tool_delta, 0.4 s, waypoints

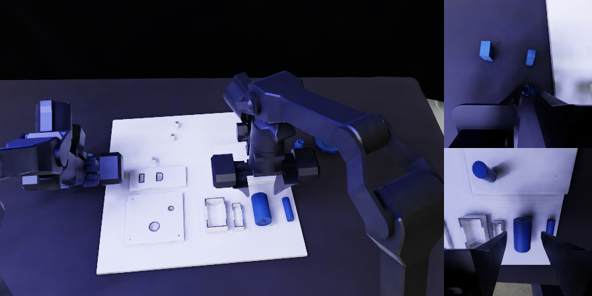R 76 650 448, 0 100 0, 100 0 9, 48. L -287 693 514, -4 87 50, 100 0 8, 10. Camera 713, 0 76 65, 100 0 0

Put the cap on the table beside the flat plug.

R499500519501500501499 L499501500500499500515
